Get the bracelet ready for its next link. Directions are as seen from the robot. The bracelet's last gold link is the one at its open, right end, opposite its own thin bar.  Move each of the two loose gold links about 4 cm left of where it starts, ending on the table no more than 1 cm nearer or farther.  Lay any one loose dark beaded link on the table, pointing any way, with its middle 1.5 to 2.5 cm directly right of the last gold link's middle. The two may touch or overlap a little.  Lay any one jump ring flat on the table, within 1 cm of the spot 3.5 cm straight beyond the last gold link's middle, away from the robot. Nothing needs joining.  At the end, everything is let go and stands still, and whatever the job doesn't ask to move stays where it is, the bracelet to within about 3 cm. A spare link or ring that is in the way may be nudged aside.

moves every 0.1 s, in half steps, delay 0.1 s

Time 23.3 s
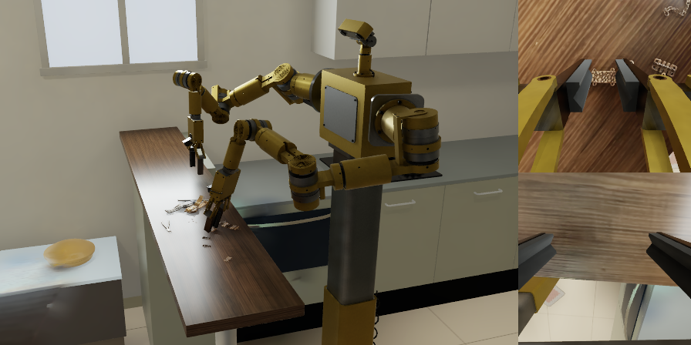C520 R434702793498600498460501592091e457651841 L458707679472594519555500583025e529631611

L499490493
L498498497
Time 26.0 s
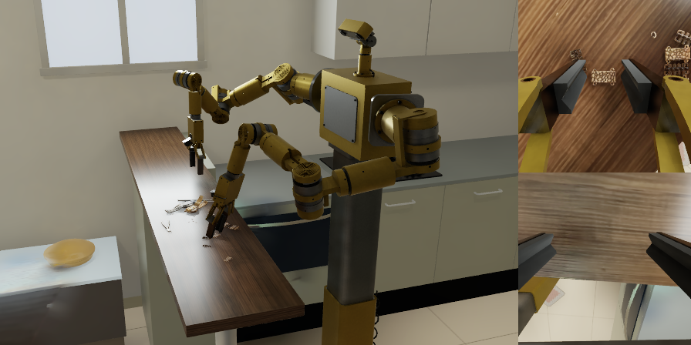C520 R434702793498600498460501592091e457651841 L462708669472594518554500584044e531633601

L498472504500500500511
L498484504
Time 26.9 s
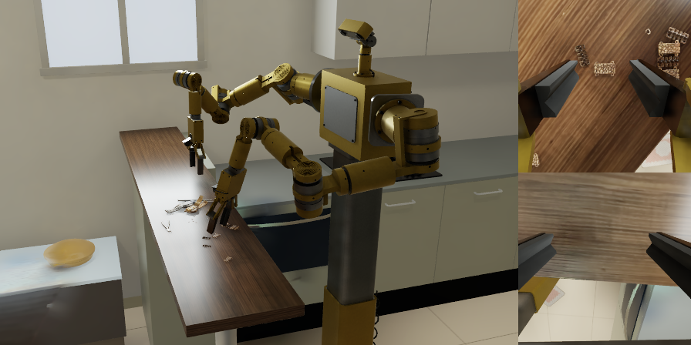C520 R434702793498600498460501592091e457651841 L467702664473594519555498583054e532633595

L567468395e545524400
L567468385500498503500e554524401
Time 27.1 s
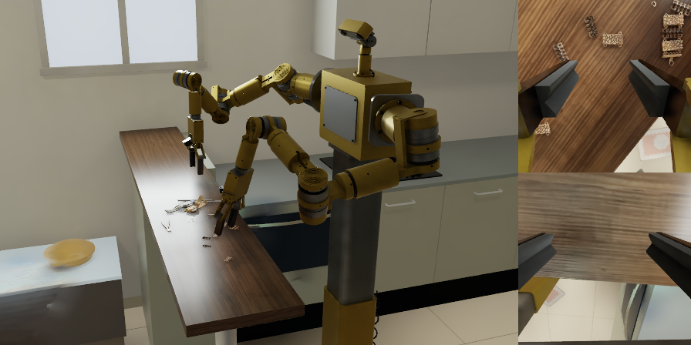C520 R434702793498600498460501592091e457651841 L476698651474594520556497583054e538635583

L561470390e557520411
L552476405498498504500e551514429
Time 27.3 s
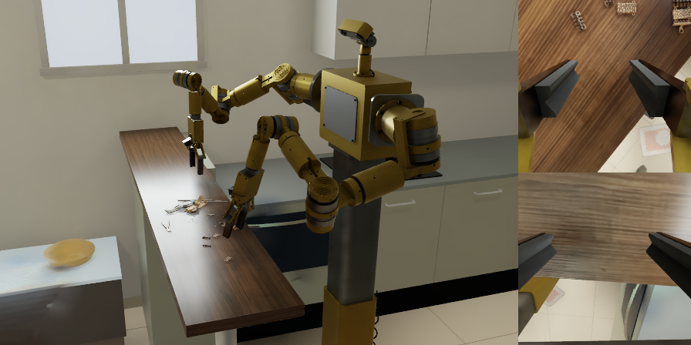C520 R434702793498600498460501592091e457651841 L481695642474594520555498583054e542637576

L531484439e533508455
L511494476e513502484
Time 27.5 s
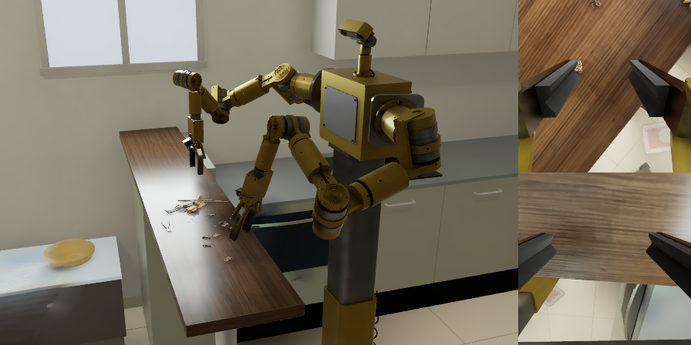C520 R434702793498600498460501592091e457651841 L485693634472594519555499584054e546638571

L503498495
hold
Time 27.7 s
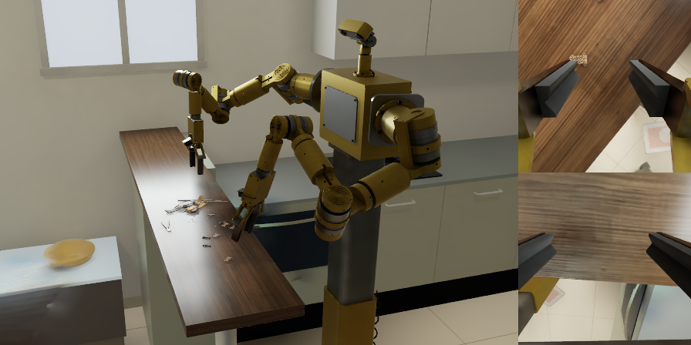C520 R434702793498600498460501592091e457651841 L485693634472594519555499584054e546638570

hold
hold
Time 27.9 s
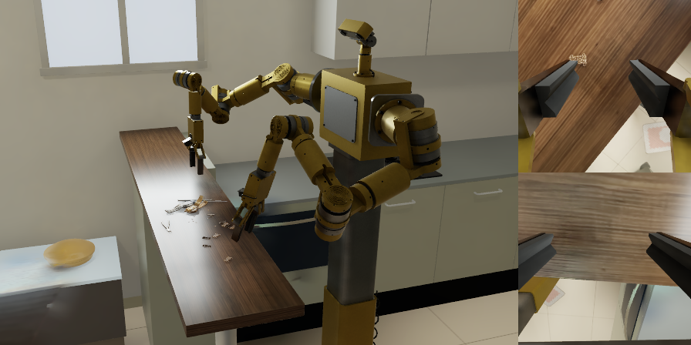C520 R434702793498600498460501592091e457651841 L485693635472594519555499584054e546638570

hold
hold
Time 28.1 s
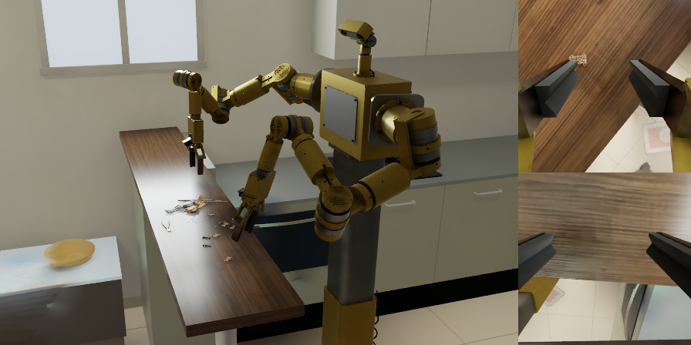C520 R434702793498600498460501592091e457651841 L485693635472594519555499584054e546638570

hold
hold
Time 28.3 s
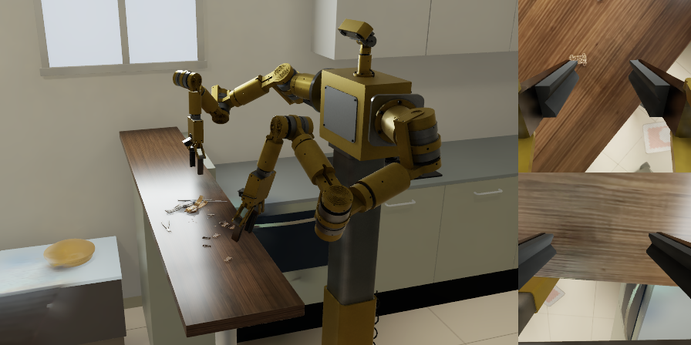C520 R434702793498600498460501592091e457651841 L485693635472594519555499584054e546638570

hold
hold
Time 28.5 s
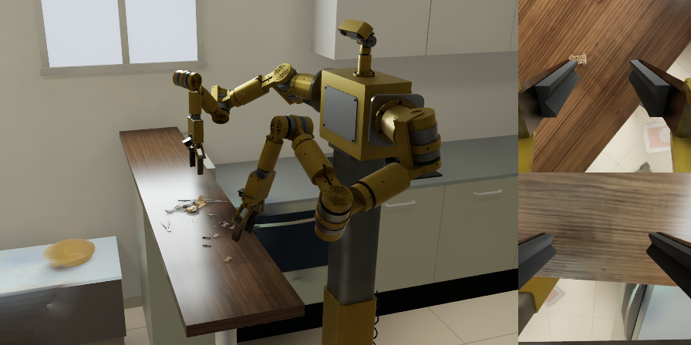C520 R434702793498600498460501592091e457651841 L485693635472594519555499584054e546638570

hold
hold
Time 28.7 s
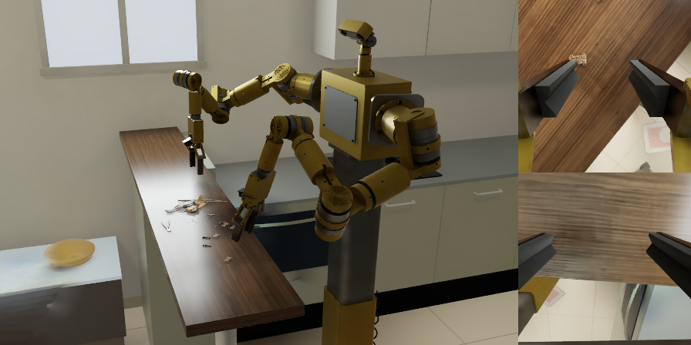C520 R434702793498600498460501592091e457651841 L485693634472594519555499584054e546638570

hold
hold
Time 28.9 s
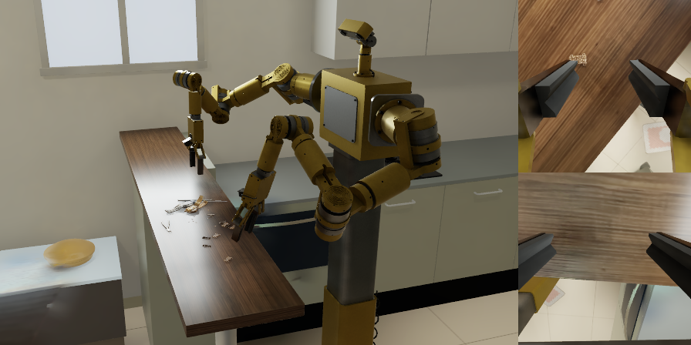C520 R434702793498600498460501592091e457651841 L485693634472594519555499584054e546638570

done
